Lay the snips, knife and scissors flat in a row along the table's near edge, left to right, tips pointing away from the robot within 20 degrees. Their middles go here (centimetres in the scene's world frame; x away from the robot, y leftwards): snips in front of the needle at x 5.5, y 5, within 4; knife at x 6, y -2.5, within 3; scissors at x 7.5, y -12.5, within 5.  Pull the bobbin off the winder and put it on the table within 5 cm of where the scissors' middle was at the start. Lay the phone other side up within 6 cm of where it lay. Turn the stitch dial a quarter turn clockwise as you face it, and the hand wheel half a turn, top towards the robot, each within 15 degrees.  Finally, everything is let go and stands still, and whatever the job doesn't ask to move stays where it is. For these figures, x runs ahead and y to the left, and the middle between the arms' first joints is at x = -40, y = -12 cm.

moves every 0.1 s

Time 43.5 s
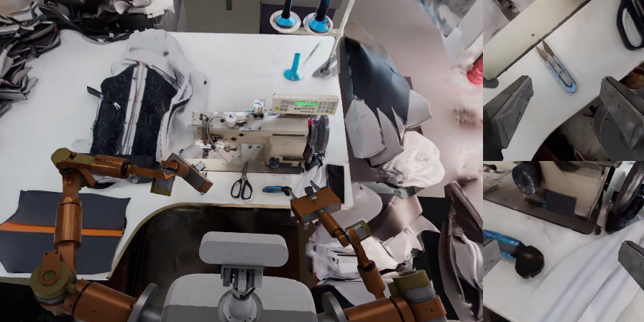C565 R558792357469552580593498537084e632797247 L462780359520595525577500436046e365727349

R527509510503514503500e500499478
R534511509504516503500e500498472
R538511507506517502500e500496468
R540511503508516502500e500495465
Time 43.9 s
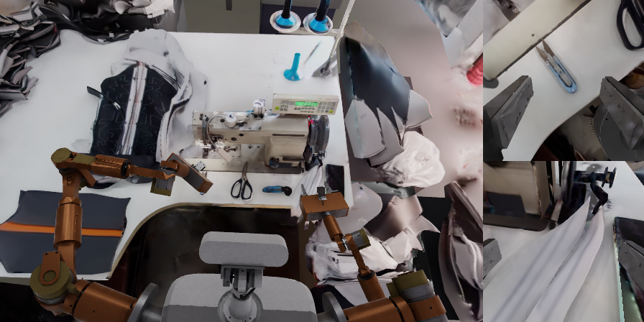C565 R575796361490543590599501511084e631796235 L462780359520595525577500436046e365727349

R539510499508514502500e501493463
R537509495508513501500e499492465
R532507492509510500500e499491466
R526507490507507499500e499490468
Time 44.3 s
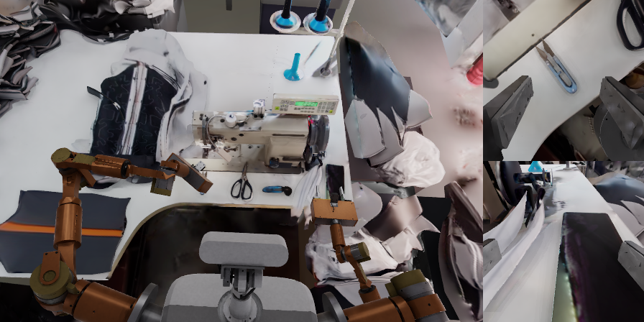C565 R588799359504532595600502495084e631793221 L462780359520595525577500436046e365727349

R521506488506505498500e499491472
R515504489505503499500e499491476
R510504491504501499500e499493482
R505503494e500496489
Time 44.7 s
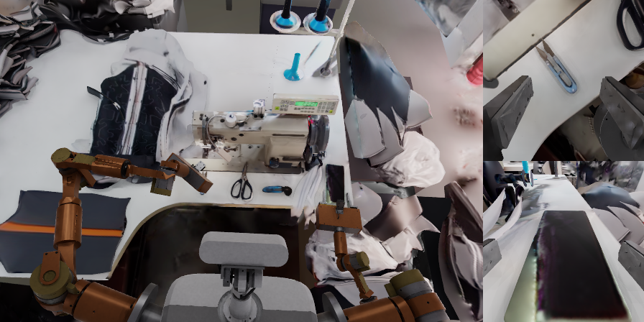C565 R595801354510524597599501490084e630789211 L462780359520595525577500436046e365727349

R502502497e500498496
R500500500
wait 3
R501500500
R501501501
R501502502500501500500
R501502502e491502499
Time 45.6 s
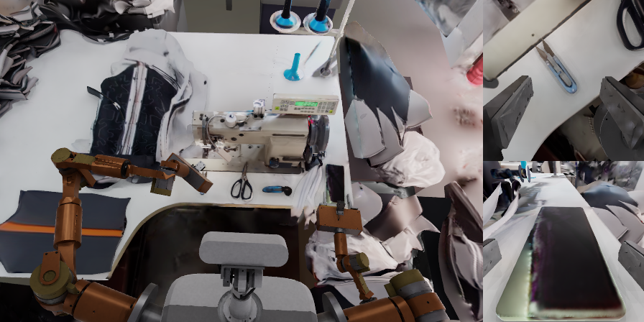C565 R596802354511524596599500489084e629789210 L462780359520595525577500436046e365727349

hold
R500501501500501500500
R501501502
R501501502
